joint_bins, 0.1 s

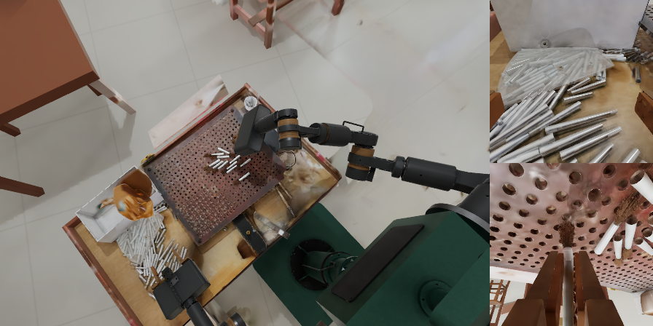R joints 160 -118 52 55 24 -92 21, 588 9 110, 39 32 -87, -57 82 5, 5. L joints -67 -87 119 -152 33 64 -16, 436 428 76, 93 1 -36, 0 -100 -3, 72. Camera 316 202 1016, 20 -17 -96, -65 -76 0

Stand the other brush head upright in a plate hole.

127 128 128 129 128 128 128 1 128 128 128 128 128 128 128 255
